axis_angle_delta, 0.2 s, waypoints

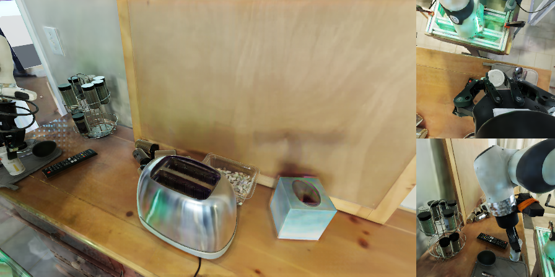R 242 204 104, -32 -10 -94, -25 97 -2, 41. Camera 81 -555 536, 74 34 -57, 45 -89 5

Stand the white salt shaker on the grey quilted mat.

position: -0.3 3.0 0.1; rotation: 0.28 0.53 -0.80 2.0; gripper: 0.1
